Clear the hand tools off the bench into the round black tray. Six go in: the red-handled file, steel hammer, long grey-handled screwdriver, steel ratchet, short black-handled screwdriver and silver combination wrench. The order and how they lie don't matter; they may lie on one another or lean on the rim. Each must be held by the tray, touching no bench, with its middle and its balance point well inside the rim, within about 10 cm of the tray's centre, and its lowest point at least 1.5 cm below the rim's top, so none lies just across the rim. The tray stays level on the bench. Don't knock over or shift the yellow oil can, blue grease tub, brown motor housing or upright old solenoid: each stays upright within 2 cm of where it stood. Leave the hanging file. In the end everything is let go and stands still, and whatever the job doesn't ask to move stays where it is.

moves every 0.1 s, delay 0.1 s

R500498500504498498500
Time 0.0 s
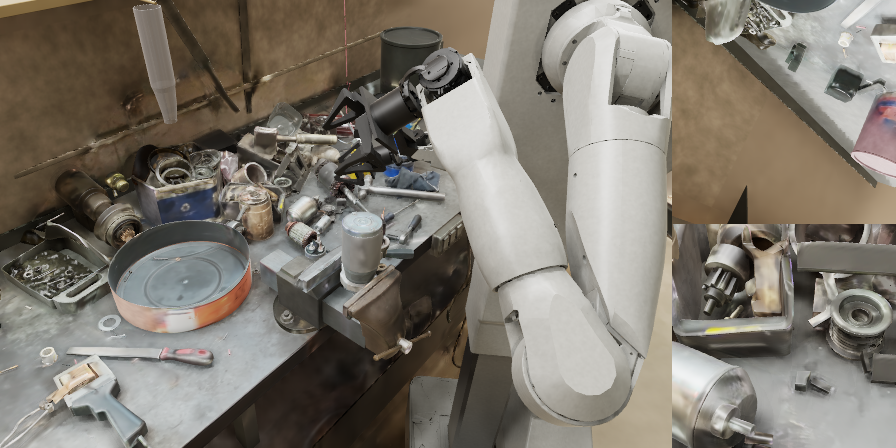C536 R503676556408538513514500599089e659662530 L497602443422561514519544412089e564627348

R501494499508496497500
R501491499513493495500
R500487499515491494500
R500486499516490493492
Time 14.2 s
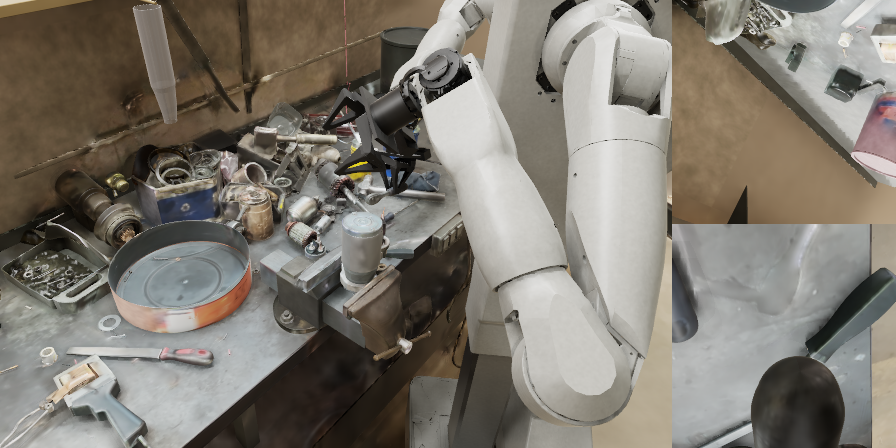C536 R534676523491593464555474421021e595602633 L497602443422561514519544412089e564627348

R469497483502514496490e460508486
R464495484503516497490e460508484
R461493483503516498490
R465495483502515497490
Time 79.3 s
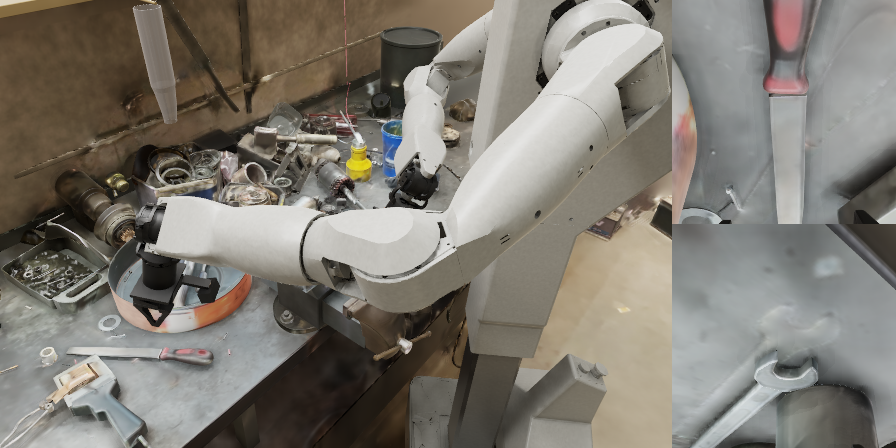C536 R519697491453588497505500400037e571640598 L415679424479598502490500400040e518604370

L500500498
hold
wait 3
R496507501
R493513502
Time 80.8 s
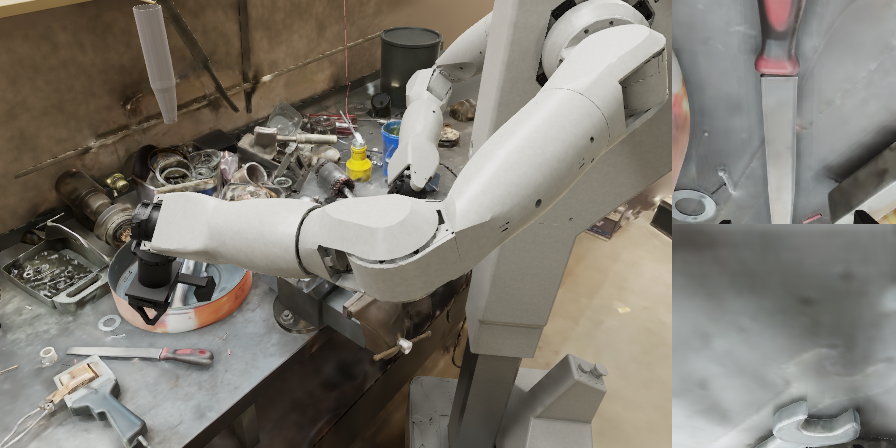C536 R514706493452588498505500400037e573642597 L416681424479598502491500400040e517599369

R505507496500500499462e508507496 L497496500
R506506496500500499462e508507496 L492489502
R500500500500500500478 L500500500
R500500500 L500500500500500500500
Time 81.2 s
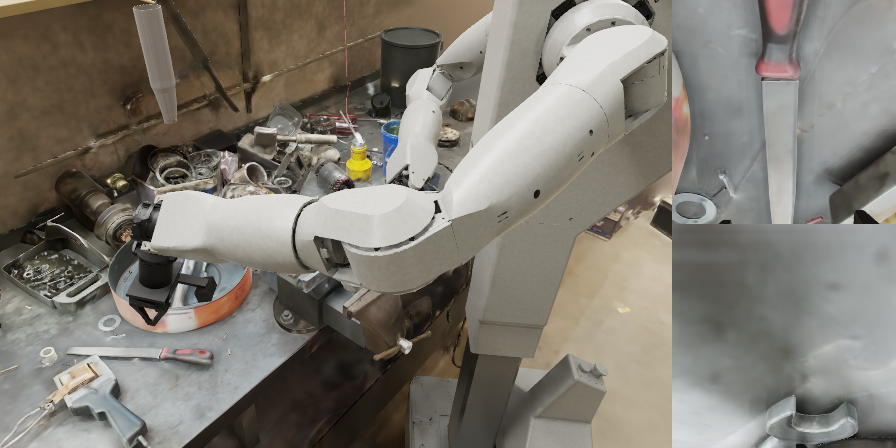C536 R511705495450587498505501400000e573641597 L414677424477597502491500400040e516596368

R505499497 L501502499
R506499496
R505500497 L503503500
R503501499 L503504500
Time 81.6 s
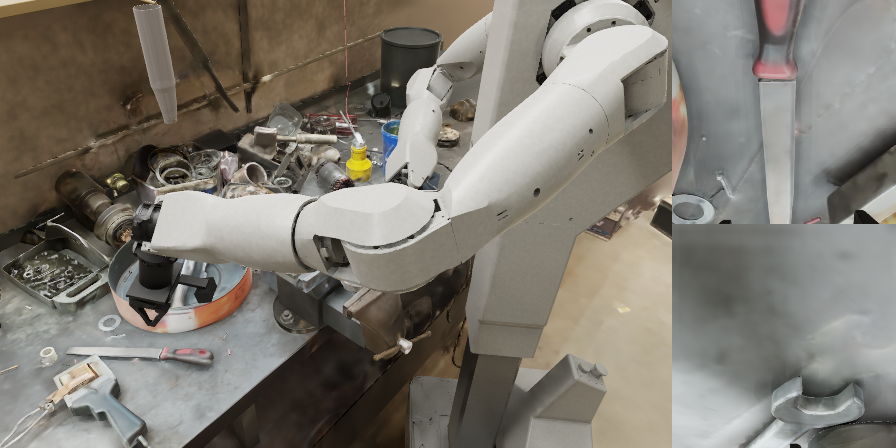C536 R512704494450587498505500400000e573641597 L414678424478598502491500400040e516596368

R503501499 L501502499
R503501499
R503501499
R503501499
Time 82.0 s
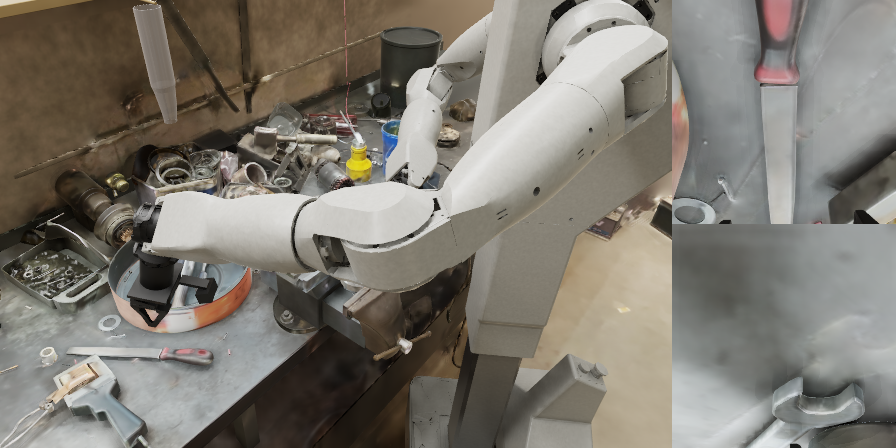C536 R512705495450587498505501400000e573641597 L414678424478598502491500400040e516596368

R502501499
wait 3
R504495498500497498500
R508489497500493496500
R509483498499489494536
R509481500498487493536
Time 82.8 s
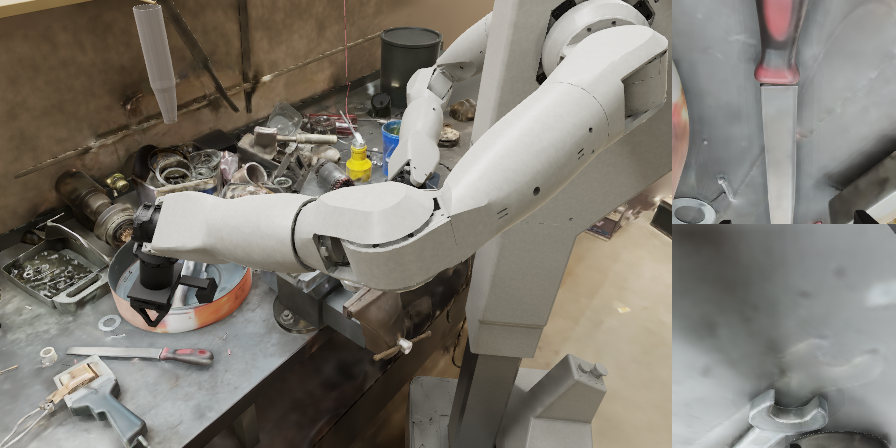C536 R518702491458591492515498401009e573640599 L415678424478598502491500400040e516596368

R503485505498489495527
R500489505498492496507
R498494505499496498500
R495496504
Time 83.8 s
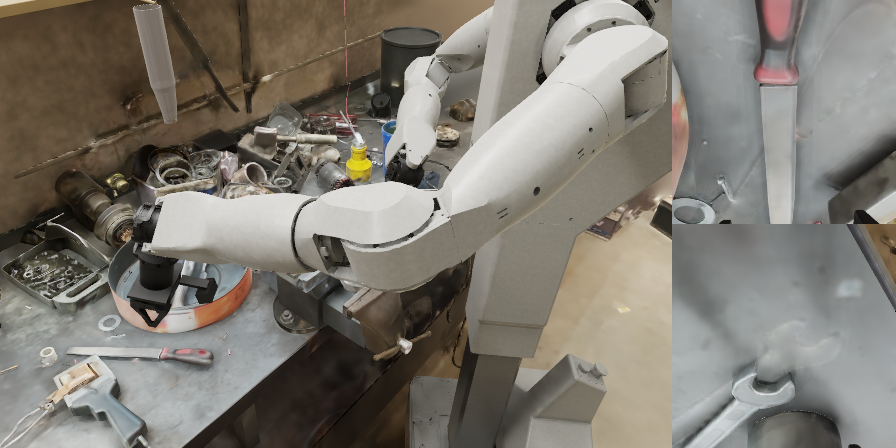C536 R520698492466593485527494404035e571636603 L415678424478598502491500400040e516596368

R499500501
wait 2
R496506501500500499500
R493512502
R491516504502500498500
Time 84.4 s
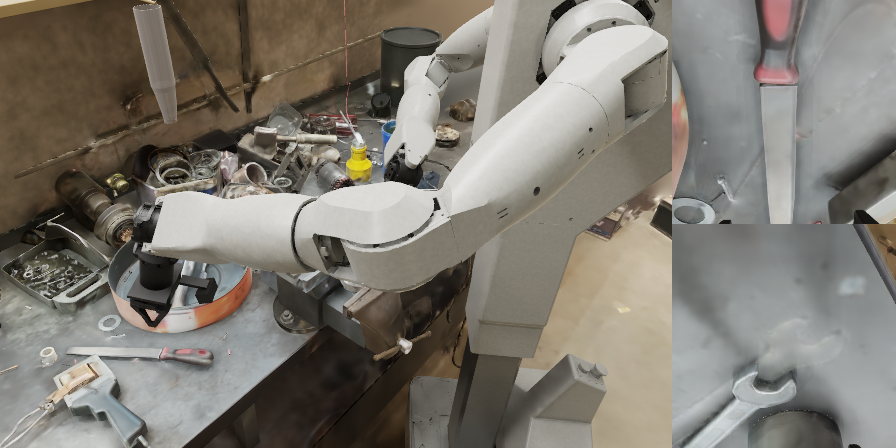C536 R519700492467593484527493404035e571635603 L415678424478598502491500400040e516596368

R492517503
R495514499
R499512498
R500508499
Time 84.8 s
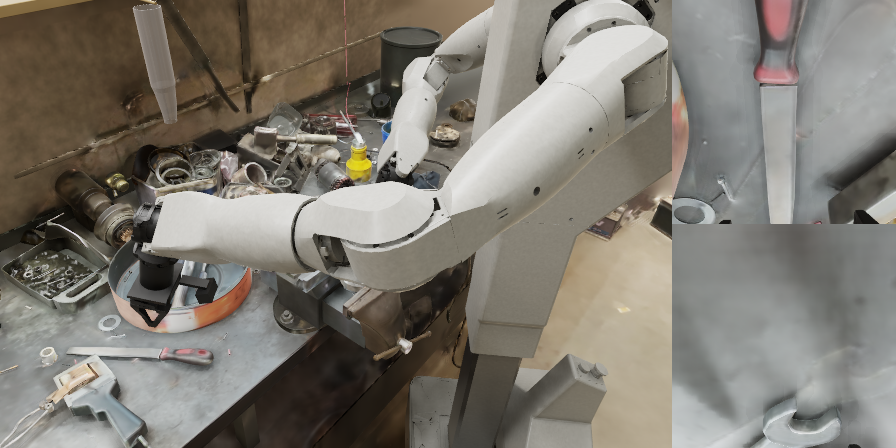C536 R516705494468594486527495404035e571636602 L415678424478598502491500400040e516596368

R500506499e505506497
R501505498e505507497
R504506497
R503504498500500499465
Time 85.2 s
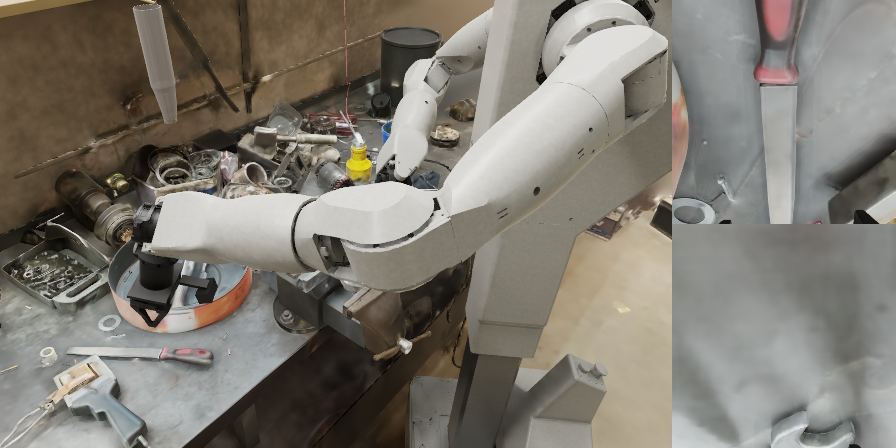C536 R515706494467593486527495404035e572637601 L415678424478598502491500400040e516596368

R503504498500500499465
R503504501501501499480
R504505501
R504505501
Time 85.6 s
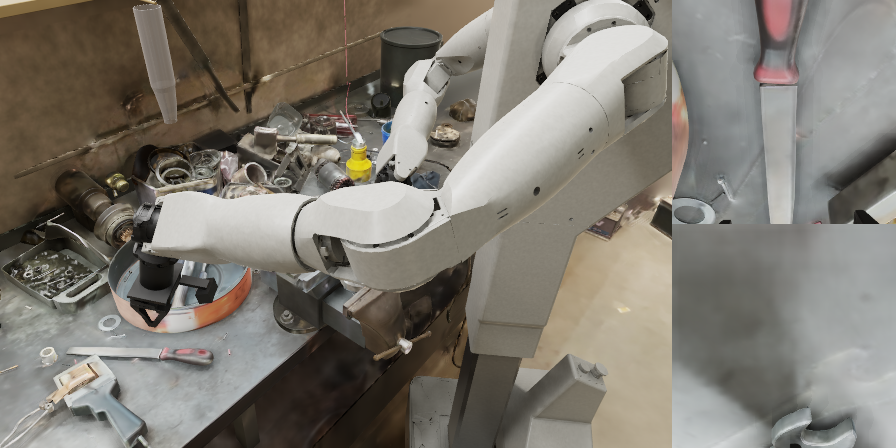C536 R515706493467593485527495404000e571637601 L415678424478598502491500400040e516596368

R504505501
R508500502
R512496503
R523495505
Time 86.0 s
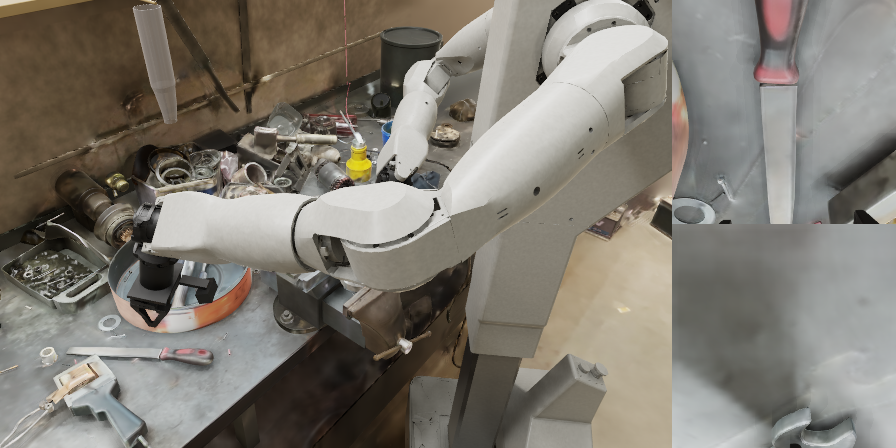C536 R516706493468594486527495404000e573637602 L415678424478598502491500400040e516596368

R529495509
R527486509 L497507501
R521477508 L494514502
R509467503 L490524502
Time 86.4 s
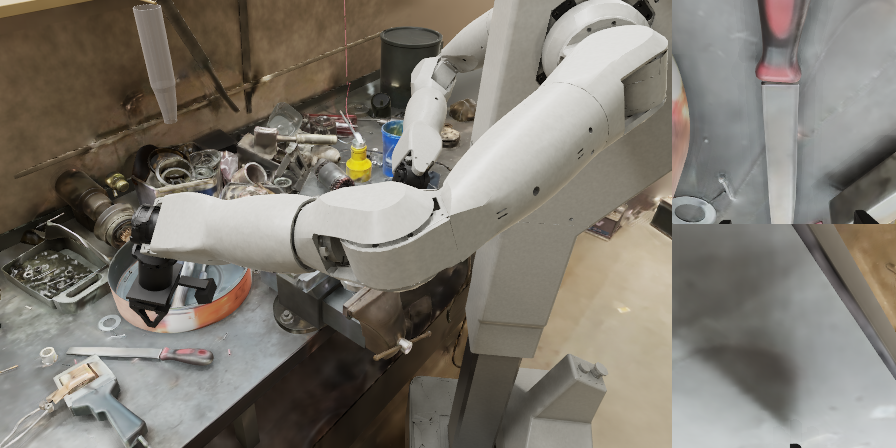C536 R529703496470594487528495404000e577636606 L413679423478597503492501400040e515597370

R500462500 L490530507
R492459500e497494504 L490534507
R489459500e496494504 L489532507499501498500
R494476501 L493519504
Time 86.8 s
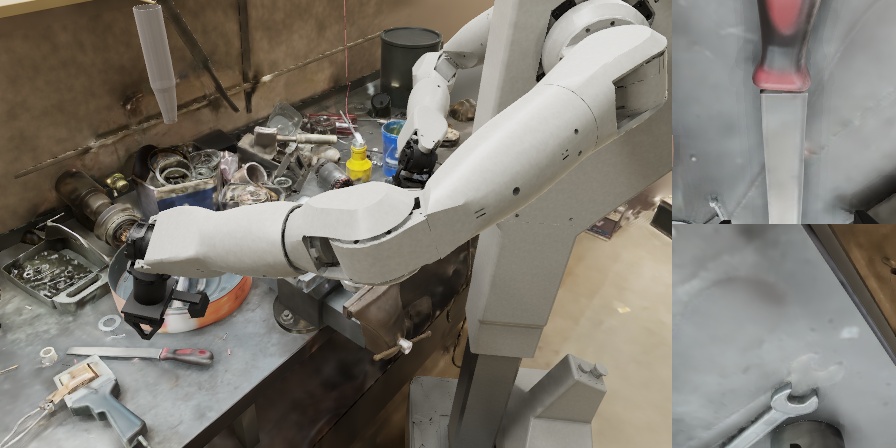C536 R528688497469594487526495404000e577634608 L408691425478598503491501400040e512601377

R496481501 L496512503
R493478502 L497511502
R489475503 L495511498
R489480501 L497508500
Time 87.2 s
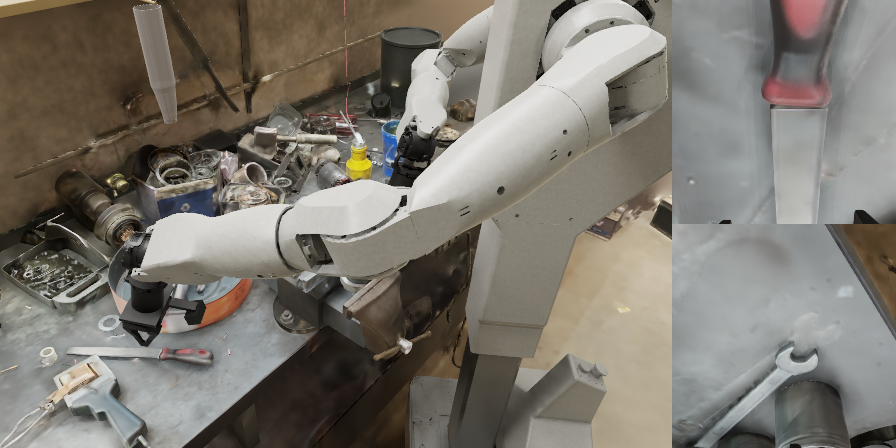C536 R528682497470594486526494404000e576632609 L406695426479598503491501400040e510603382

R492485501 L500505502
R494486501 L501503502
R493486501
R492486501
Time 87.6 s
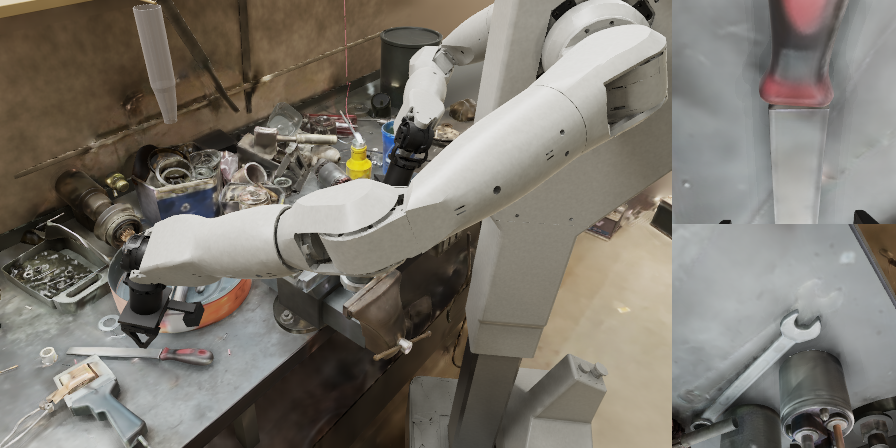C536 R526678498470594486526494404000e574631609 L406696427479598503491501400040e510604384

R493488502
R493488501
R493488502
R494489501
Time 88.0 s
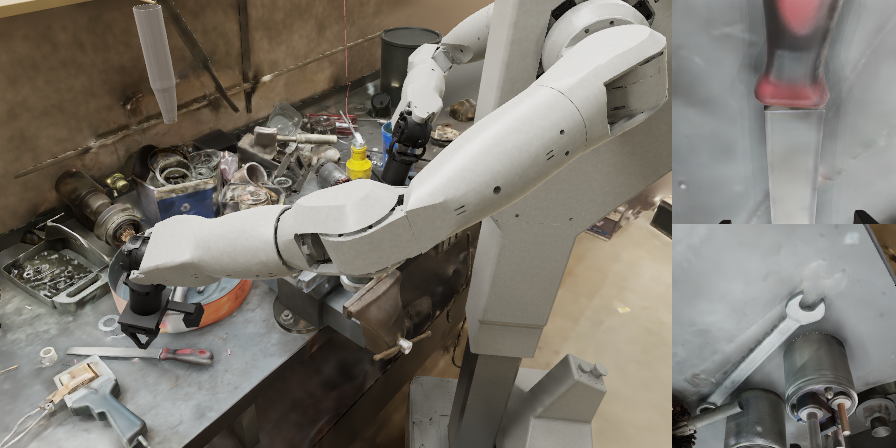C536 R525676498470594486526494404000e573630610 L406696426479598502491500400040e510604384

R496492500
R496495500
R497495500
R497495500
R497495500
R497496500
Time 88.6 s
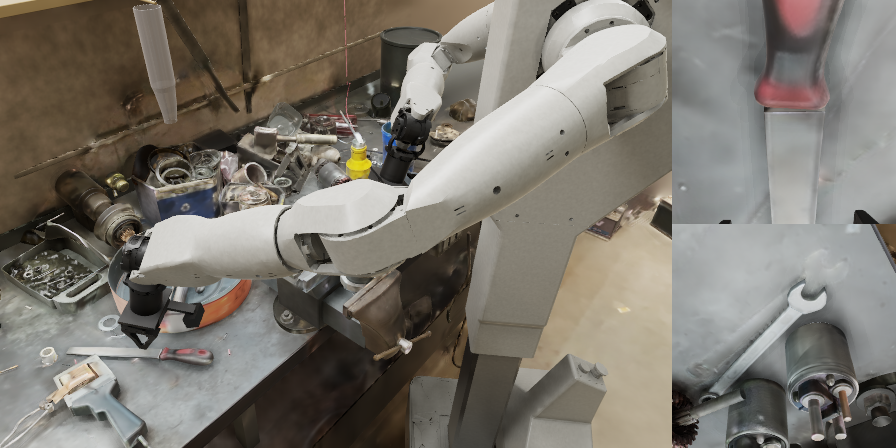C536 R524674499469594486527494404000e573629610 L406696426479598502491500400040e510604384

R498498500
hold
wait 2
R497507500500498501540
R495514500501497501540
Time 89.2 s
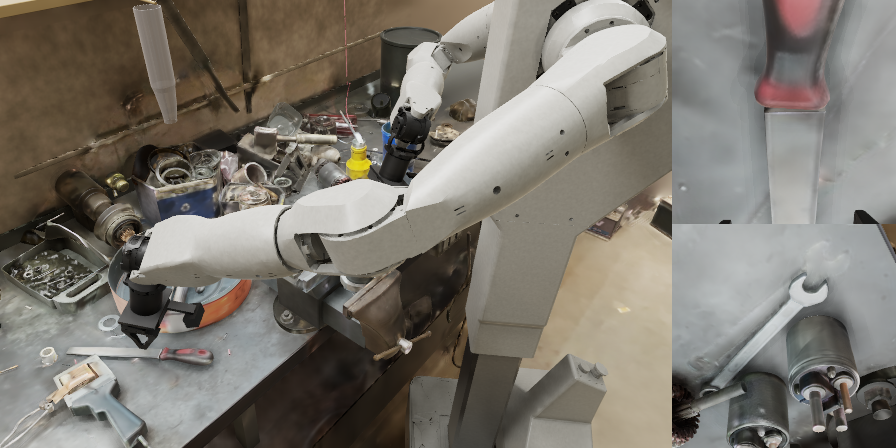C536 R523674498468594485528494404010e573629610 L406696426479598502491500400040e510604384

R494523501502496500540
R493528500502495500540
R492529500501495500540
R493530499501495500531
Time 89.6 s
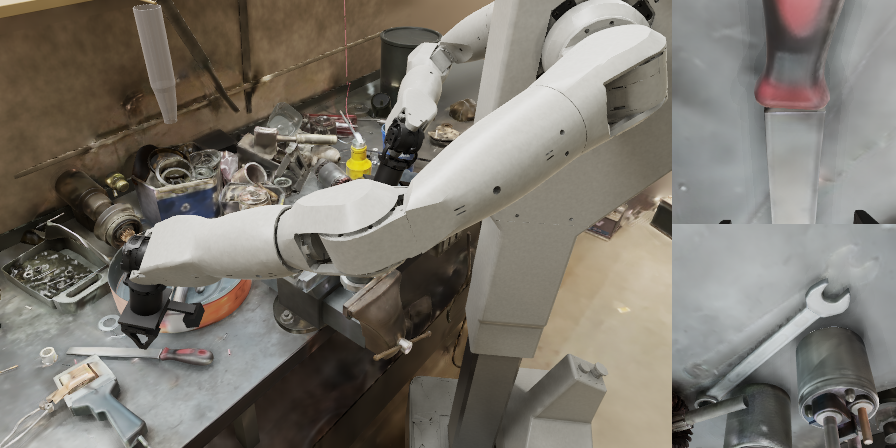C536 R519683499468593485534497406075e573630609 L406696426479598502491500400040e510604384

R494530498502495500515
R495530498502496500505
R494529496501496500500
R495527497500497500500
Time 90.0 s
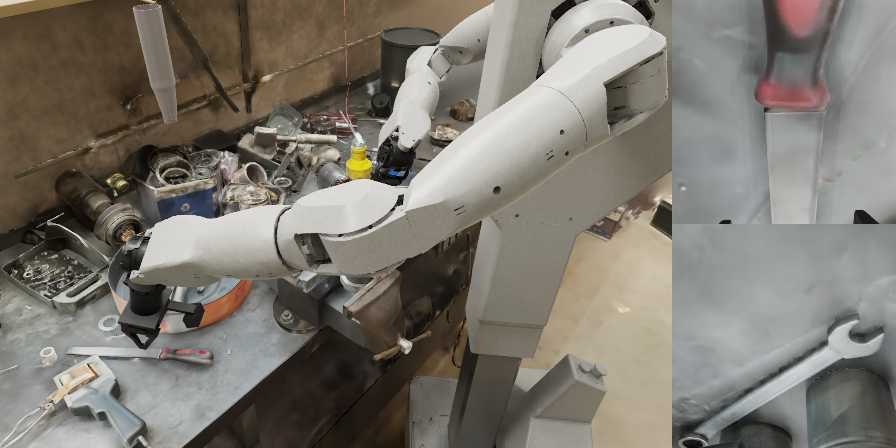C536 R516694499468593486540500408089e573631608 L406696426479598502491500400040e510604384

R498519497
R499515497e493500496
R499514495e492500495
R496511495
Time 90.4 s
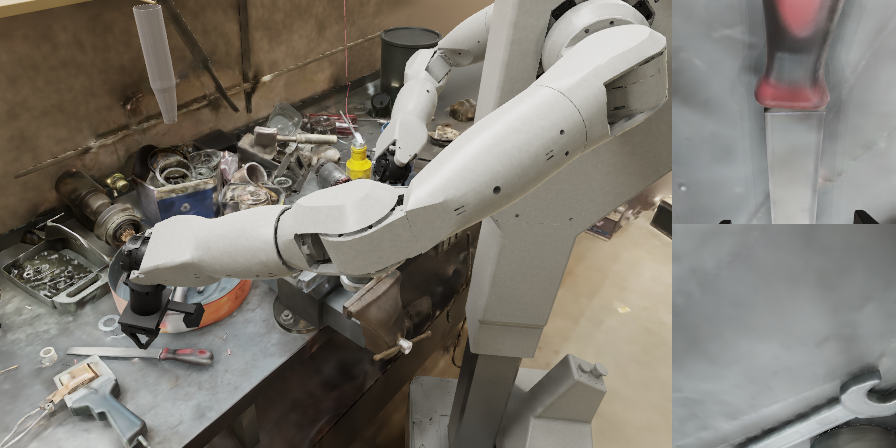C536 R516702499470594485542499409089e572632607 L406696426479598502491500400040e510604384

R493504497
R497505497
R499507497
R499508497
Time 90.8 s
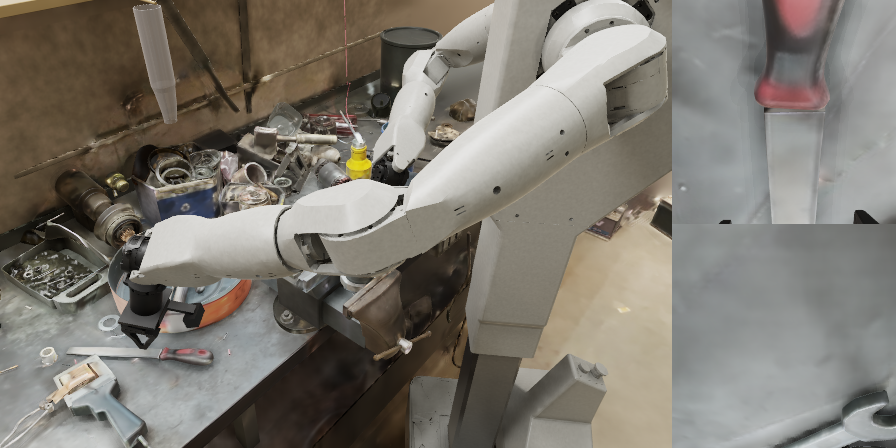C536 R514704499468594486542500409089e571632606 L406696426479598502491500400040e510604384

R500507497
R501507497
R502507497
R502507497
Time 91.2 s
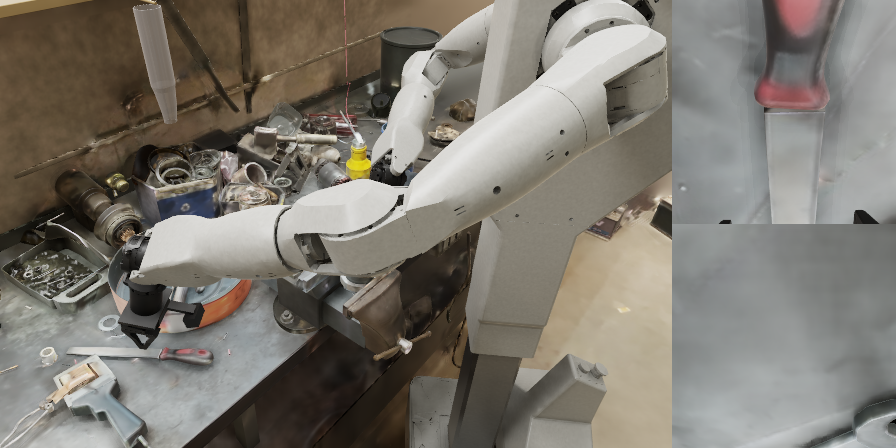C536 R512705499468594486541500409089e571633605 L406696426479598502491500400040e510604384

R503505497
R503503497
R503503498
R503503498
R503503498
R503503498
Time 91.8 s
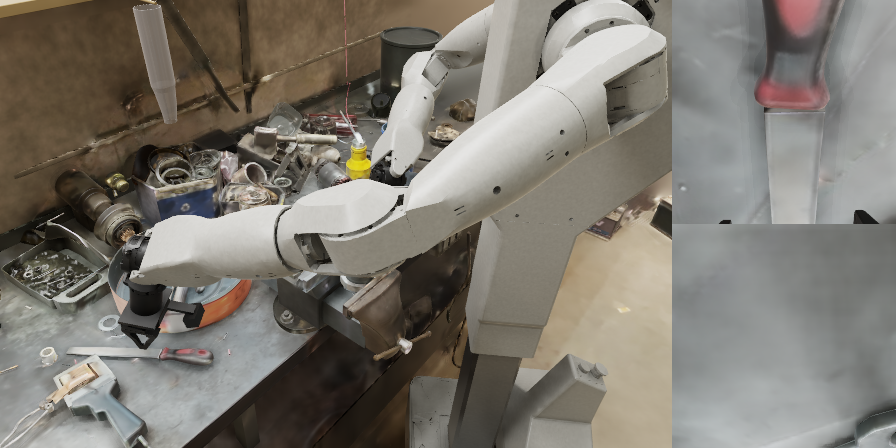C536 R512706498468593485541500409089e571633605 L406696426479598502491500400040e510604384

R503503499
R503502499
R502502500
hold
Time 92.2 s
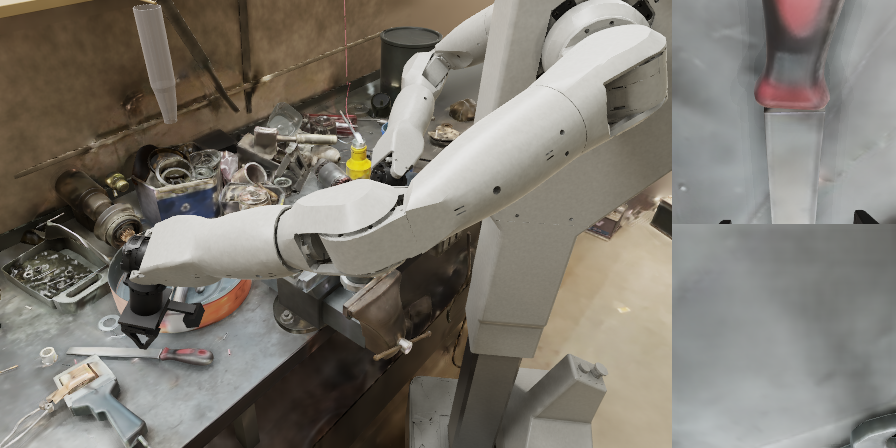C536 R514707498468594485541500409089e571633605 L406696426479598502491500400040e510604384

R498497500
R498498500
R498498500
R498498500
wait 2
R501499506501502500491
R502499512501504500491
R504500515500505500486
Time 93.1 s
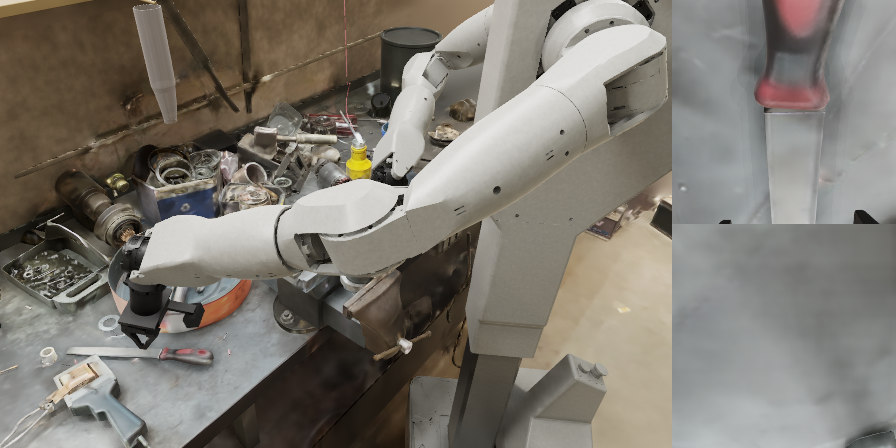C536 R514707499468594486540500408080e572633605 L406696426479598502491500400040e510604384

R506502517500505500491
R508502516501505500487
R506501514501505500492
R504501513500505500488
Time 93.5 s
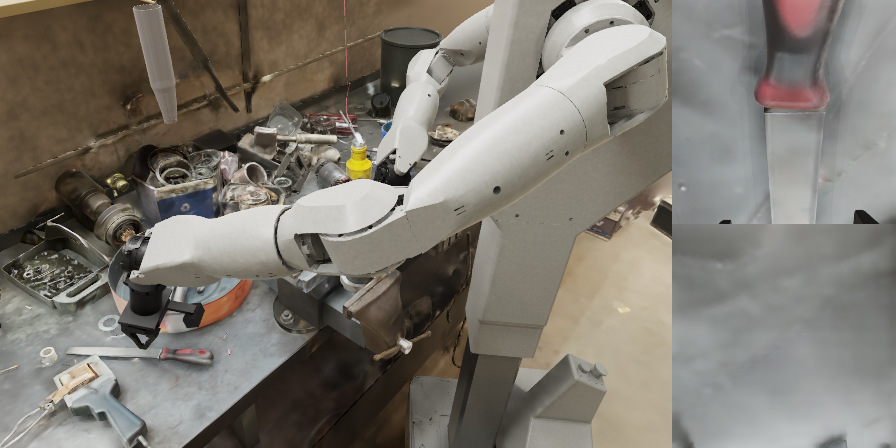C536 R516707504467594488534500406062e575632609 L406696426479598502491500400040e510604384

R503501515500506500491
R503501516501506500487
R502502516501505500491
R502495508
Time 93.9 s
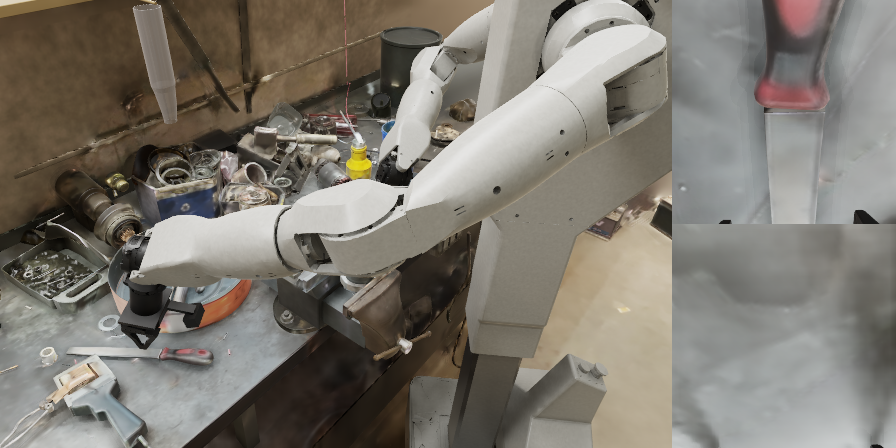C536 R517707510466594491527500404045e578631611 L406696426479598502491500400040e510604384

R501488502e505501502
R497481496500502496500e497502496
R495480494501503492500
R488486492502503489483
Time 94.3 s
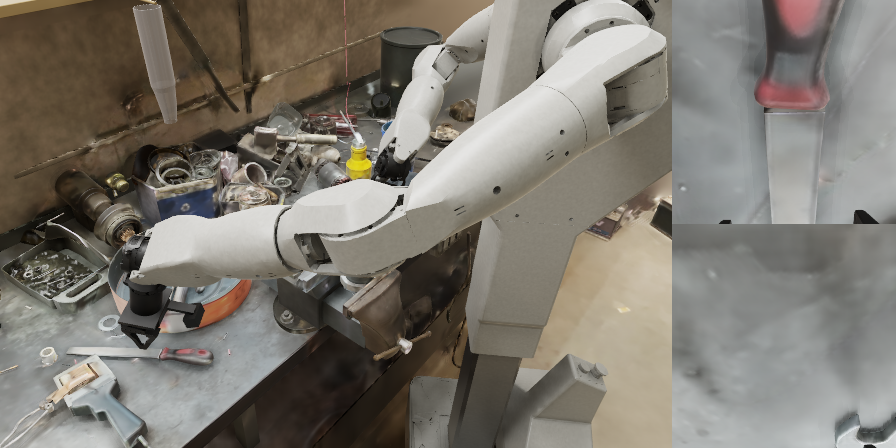C536 R517702510473596493522499402045e577631610 L406696426479598502491500400040e510604384

R481490492502504489483
R482494495502503493492
R488497497502502494500
R491498498502502493500
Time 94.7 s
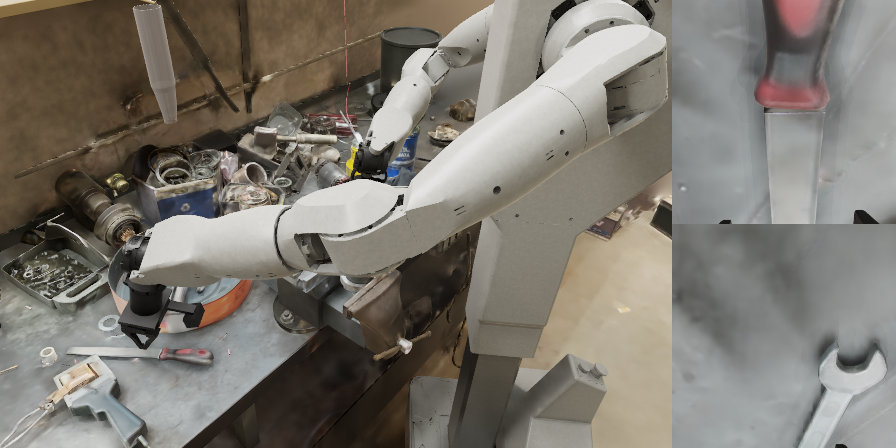C536 R512698508486599495517498402027e570632606 L406696426479598502491500400040e510604384

R490499498502502494500
R488496497502502495500
R491496498
R492498498501501498500
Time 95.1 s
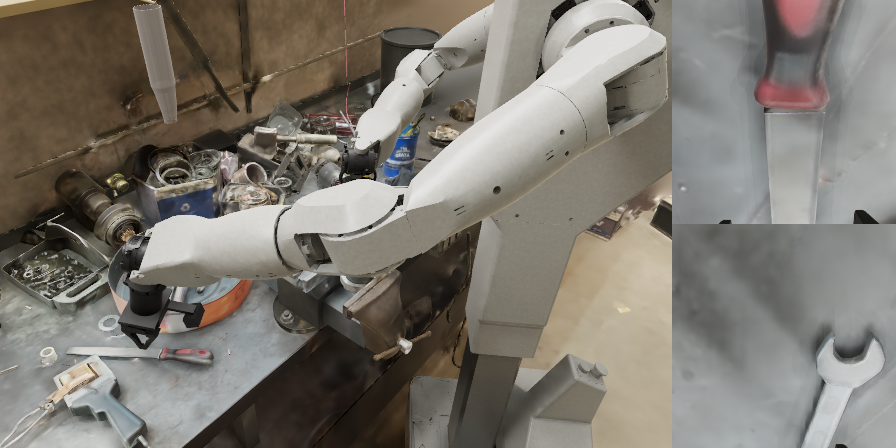C536 R509698507494600498514499401027e565632603 L406696426479598502491500400040e510604384

R494499499502501496500e485493495
R491498499502502495500e482491494
R489495499
R492496500
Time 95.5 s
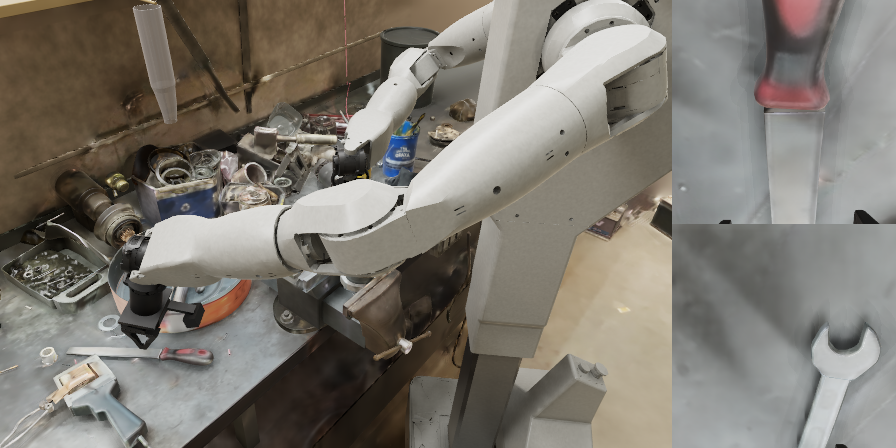C536 R507698507500600499512499401027e561630601 L406696426479598502491500400040e510604384

R499500501
hold
hold
R500504499499504500500
R499508496498508500500
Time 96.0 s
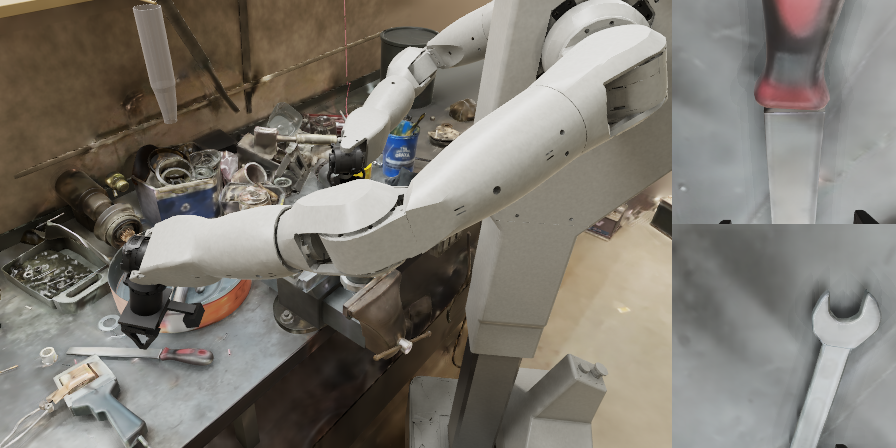C536 R506698507499600499510499401027e561630601 L406696426479598502491500400040e510604384

R499514495497511499500
R498515495497510499500
R499512496498508500500
R500510497499505500500
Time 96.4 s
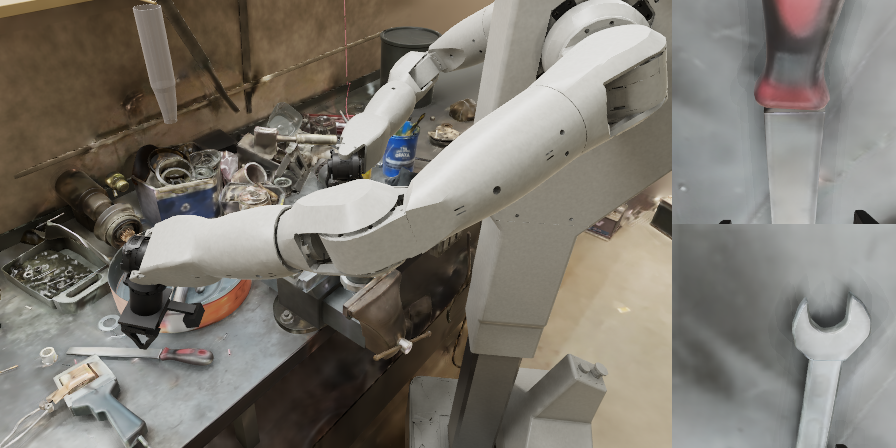C536 R506703506500600497497497400027e562633599 L406696426479598502491500400040e510604384

R499508497
R498508498
R498505498499501501500
R500504498
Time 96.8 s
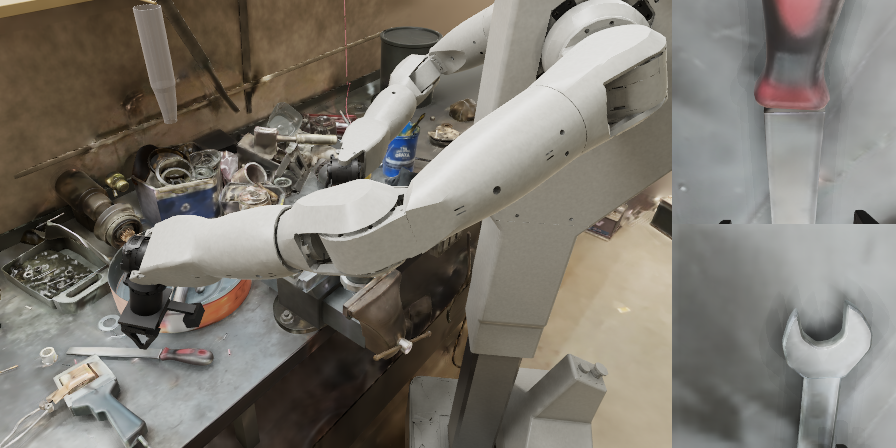C536 R505706506499600496495496400027e563634599 L406696426479598502491500400040e510604384

R500505498
R500506499499501500500
R499505499
R500503499500501500473
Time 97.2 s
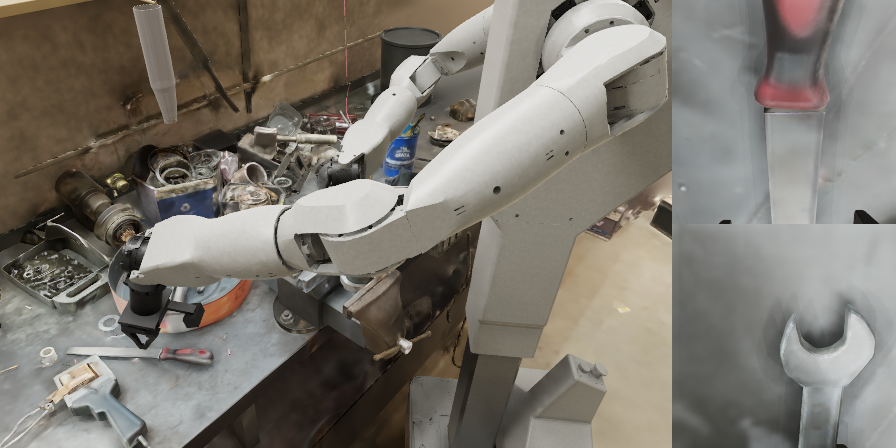C536 R505707506499600495494495400027e563635598 L406696426479598502491500400040e510604384

R500502499500501500473
R500501498500501500487
R500501499500501500489
R500501500500500500489
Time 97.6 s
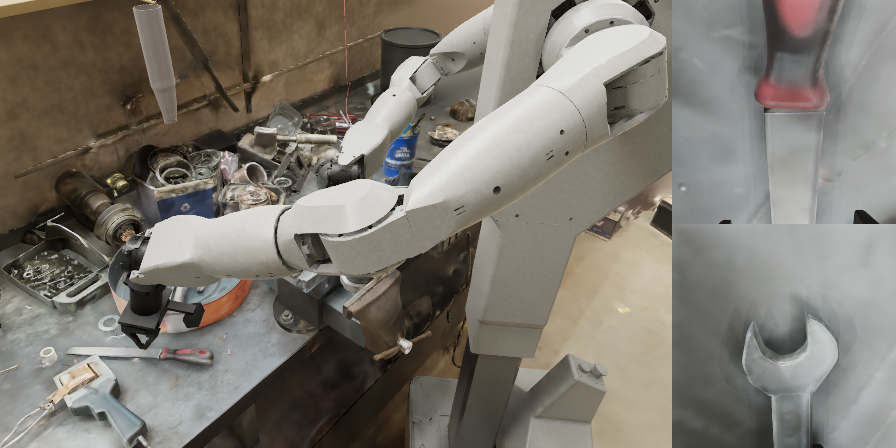C536 R505707505499600495493495400012e564635598 L406696426479598502491500400040e510604384

R500500500500500500489
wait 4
R506498500
R512495500
R523495503
R530495507
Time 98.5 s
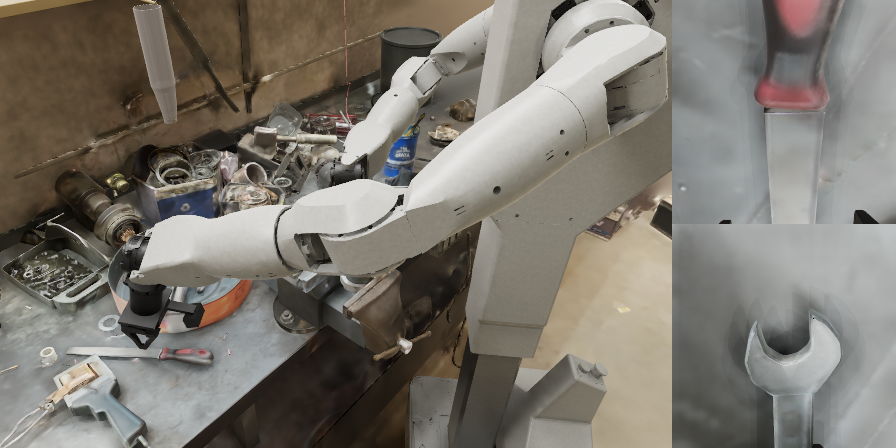C536 R509706504499600495493495400012e566635600 L406696426479598502491500400040e510604384

R530489510
R526481509
R512470504
R501463501
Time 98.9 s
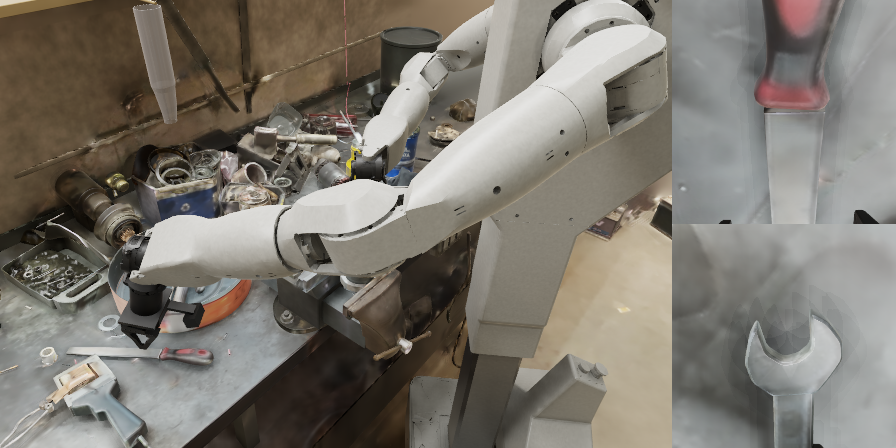C536 R522701507501600496493496400012e570633604 L406696426479598502491500400040e510604384

R492459500
R490458500
R488461500
R486463501
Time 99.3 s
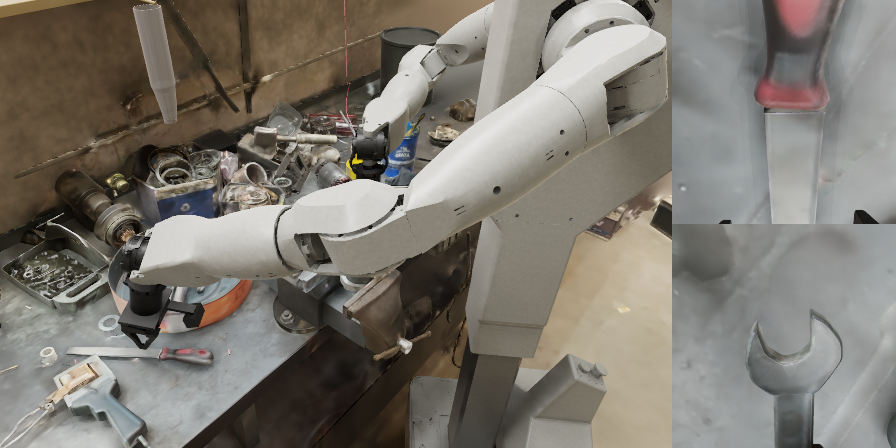C536 R520686507501600495493496400012e567629606 L406696426479598502491500400040e510604384

R483465501
R482466500e478474505
R488478500e483479505
R491487500e490487503
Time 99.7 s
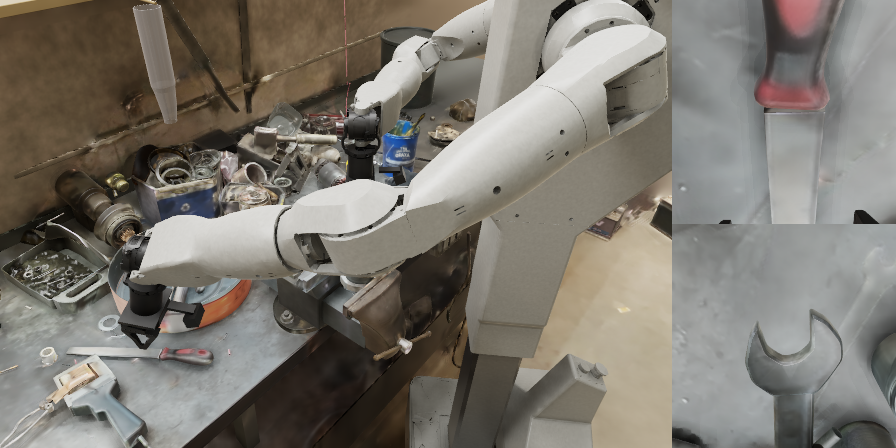C536 R514676507501600496493496400012e562624607 L406696426479598502491500400040e510604384

R495494501
hold
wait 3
R493498496499501501490 L502506500
R486498492 L504513499
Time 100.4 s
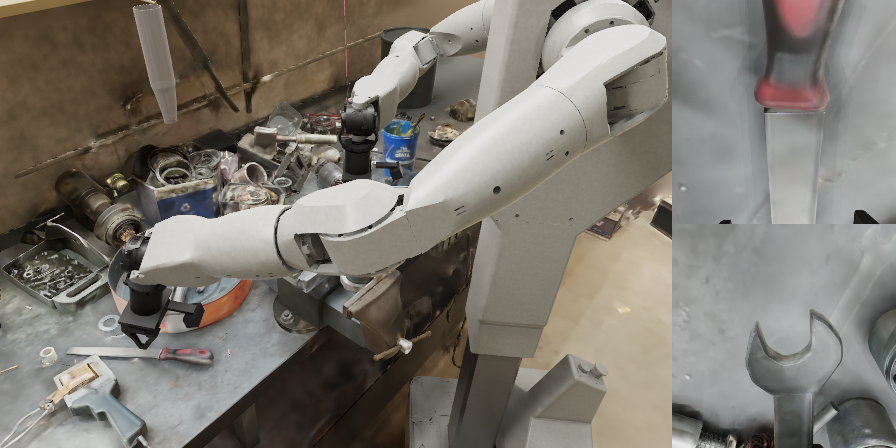C536 R513674507499600495493495400012e559621607 L406696426479598503491501400040e510604384

R476498487499503501490 L504519499
R468496482499503502490e473491484 L503521499
R465494480498503502490e470487483 L501516501
R463492482499503503490 L500512502
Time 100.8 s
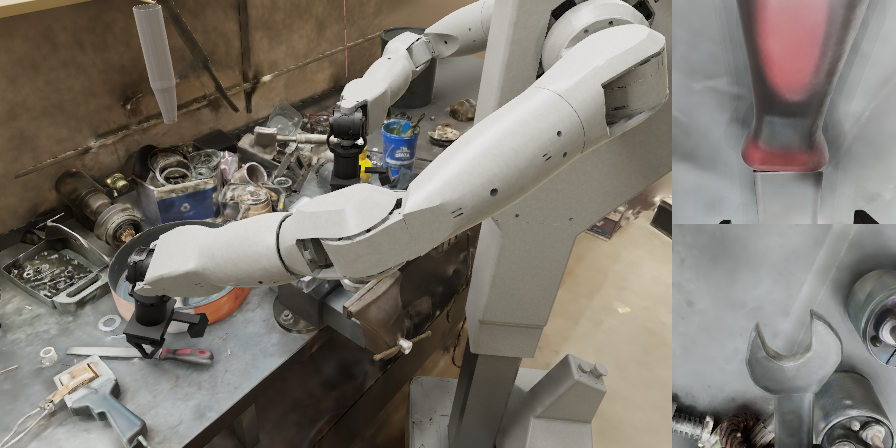C536 R504675502499600494489494401012e553621602 L407704426480598502491500400040e510607385

R462493483499503503490 L499507501
R466496481499503502490 L499504500
R467497480498503501490e477493480 L499503500
R467495480498503502490e477490480 L499504500
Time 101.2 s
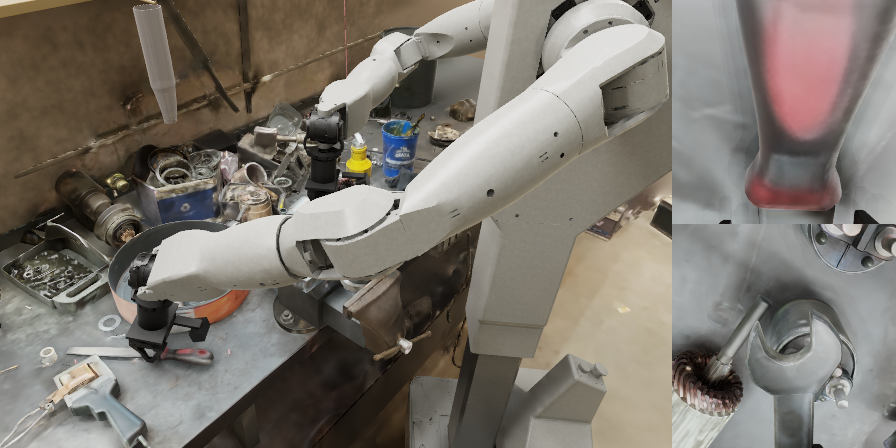C536 R490674496497600492484492402012e545619595 L407706426479598502491500400040e510608387

R464493482499503503490 L500503501500500501460e503506501
R465494482499503502490 L500502501500500501460e503506500
R467496481499503501490 L501502500500500500476
R467496480498503502490 L501502500500500499478
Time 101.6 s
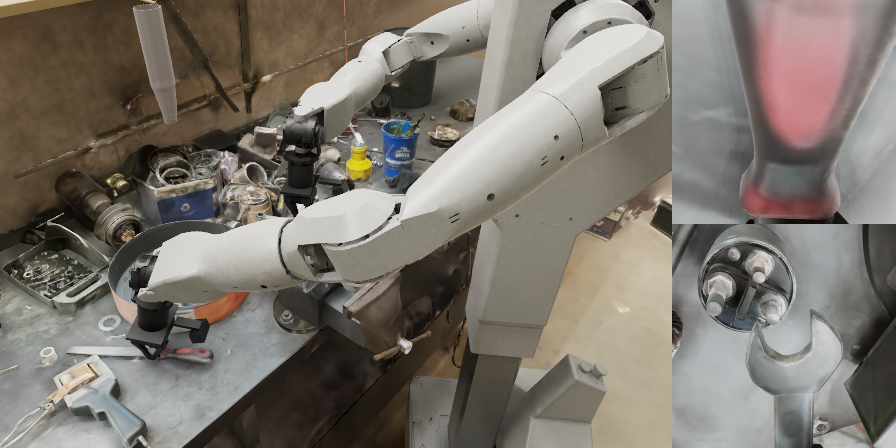C536 R477674491495600492478491403012e537617587 L407707426478598502491500400023e511610387

R466495479498502502490 L500501500500500500478
R467496481499502502490e482493475 L501500499500500500478
R466495481499503502490 L501495499
R466494481498503502490 L501490501
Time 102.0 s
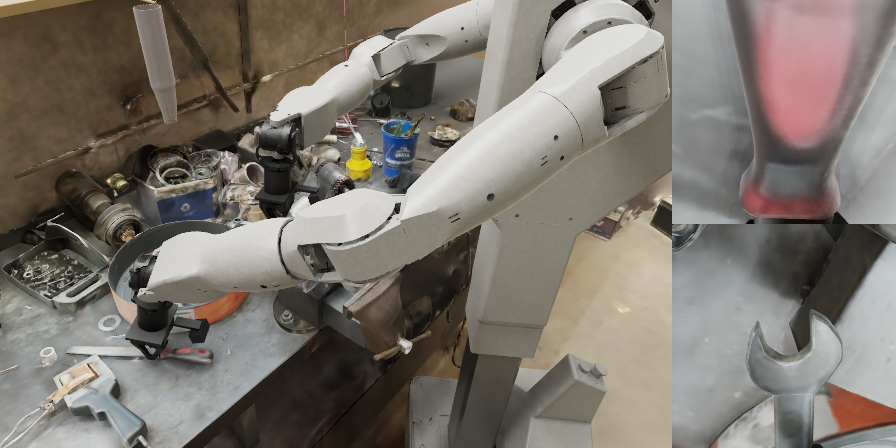C536 R464674485492599490474489404012e531616578 L407707426479598502490500400023e511609387

R467496480498503501490 L499480500
R468496480499502501490 L499474499
R468495479499502502490 L495465499
R467494478498502502490 L494460499
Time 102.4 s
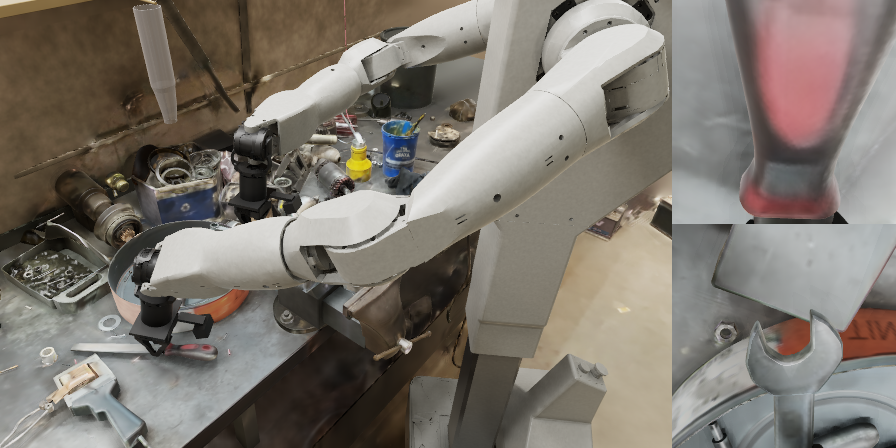C536 R451674479491599489469487406012e526615568 L409701426480598501490499400023e511607383

R467495479498502502490 L495460500
R466495481498503502490 L496463500501500502490
R467496481499503502490 L496466500501500505490
R467496480499502502490 L496468500502500508490
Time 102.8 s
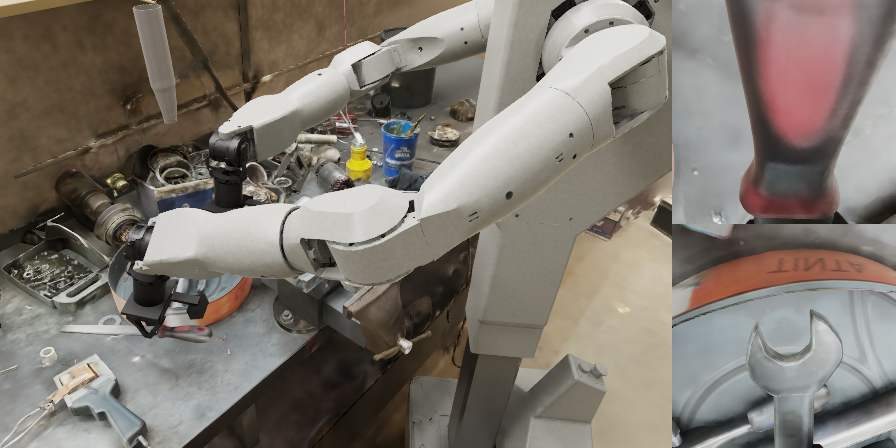C536 R438674473489599487465484408012e521613556 L408688426478597502490499401023e512602377

R468501479499502501490 L497479499502500506490e503485486
R469505480498502501490 L498490497e499488494
R474514483499502501490 L495492498
R479520485499502501490 L494492502
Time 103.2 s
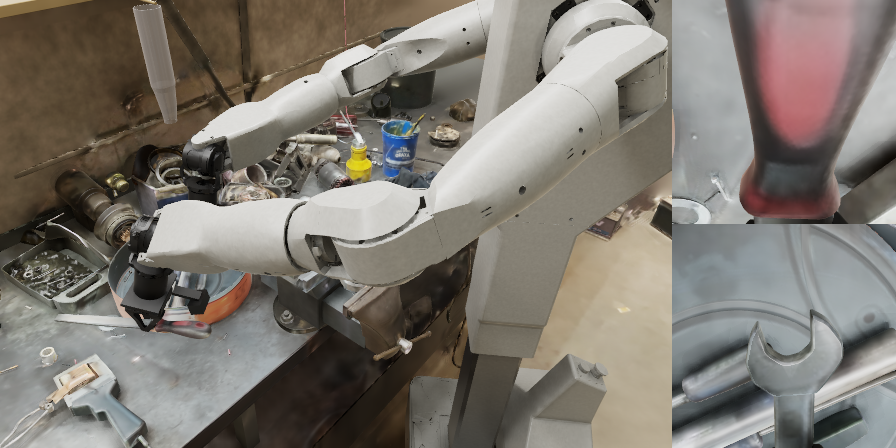C536 R426678467487598485462481410012e519612542 L409684425473596502490499401023e513598373

R487526489 L496493503
R493529491 L497494502
R498521495 L497496502
R502519497 L498497500
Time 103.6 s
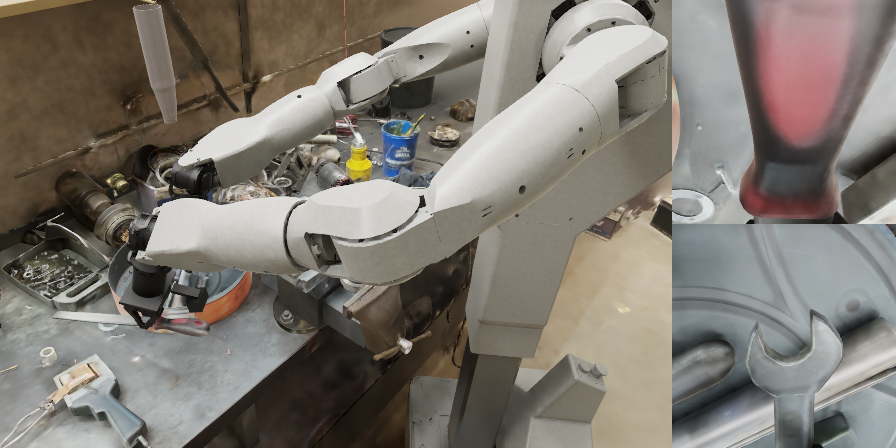C536 R421687465486598485460481410012e519612531 L408683425473596503490500401023e513598373

R501517496
R499517500
R501514498
R503509497
